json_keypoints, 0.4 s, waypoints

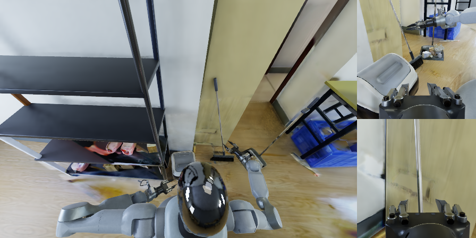R 597 -407 358, 87 45 -21, 48 -87 12, 58. L 261 88 364, 46 -79 -41, -86 -50 0, 38. Camera -49 64 1491, 65 -2 -76, -3 -100 -1
{"right": {"points": [493.2, -460.6, 383.0, 578.9, -372.7, 353.7, 616.1, -440.5, 362.8]}, "left": {"points": [205.7, 182.9, 412.8, 236.0, 73.7, 363.8, 285.9, 102.7, 364.0]}}

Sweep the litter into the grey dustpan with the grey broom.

{"right": {"points": [476.6, -469.7, 388.5, 562.5, -382.0, 359.2, 599.8, -450.1, 369.3]}, "left": {"points": [204.8, 183.0, 413.4, 234.6, 73.6, 364.4, 285.5, 103.2, 364.6]}}
